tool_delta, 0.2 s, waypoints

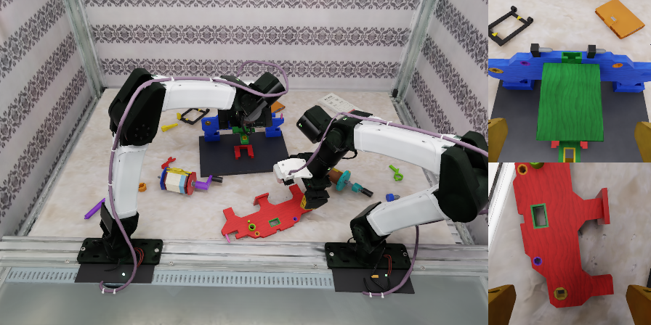R 137 718 661, -38 92 10, -29 -22 93, 81. L 0 669 889, -7 69 72, 99 -1 11, 92. Camera 820, 0 69 73, 100 0 0

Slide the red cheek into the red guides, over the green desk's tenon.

R496501512498482501500 L500500500501500500501
